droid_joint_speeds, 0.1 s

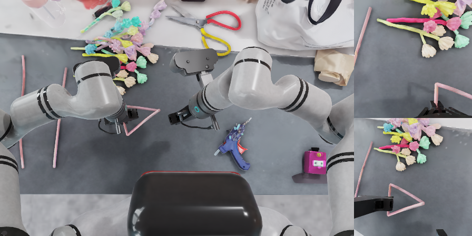R joints 56 101 -115 -100 -107 -93 234, 234 3 123, -11 36 -93, 29 -88 -37, 0. L joints -50 -94 123 105 116 105 -267, 239 152 76, -6 4 -100, 23 -97 -5, 6. Camera 143 3 854, 13 0 -99, 0 -100 0

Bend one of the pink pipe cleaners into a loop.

[0.00, 0.00, 0.00, 0.00, 0.00, 0.00, 0.00, 1.00, 0.33, 0.11, -0.07, 0.18, -0.03, 0.17, -0.54, 1.00]
